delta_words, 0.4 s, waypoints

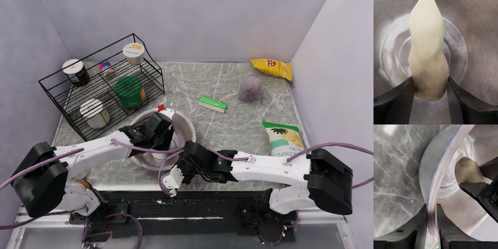R -7 760 292, -61 76 23, -54 -61 58, 15. L -80 773 374, 23 80 55, 94 -3 -34, 45. Camera 861, 2 86 51, 100 -2 0

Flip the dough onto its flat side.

R right 0 close 8 L right 28 up 37 away 39 tipaway 19 cw 11 tipright 9 close 2
